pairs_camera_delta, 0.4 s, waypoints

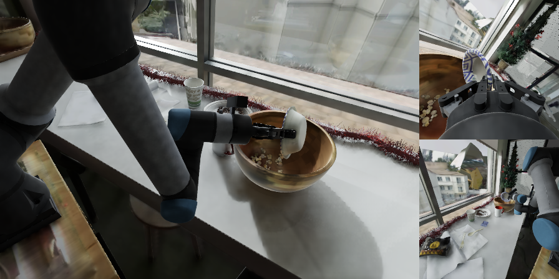R 199 -16 581, 98 7 19, 18 12 -98, 11. Camera 587, 2 -74 -67

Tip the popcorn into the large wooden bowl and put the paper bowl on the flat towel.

position x=-8 y=-5 z=-4 rotation rx=+33.8 ry=+0.1 rz=+7.5 grip=-1
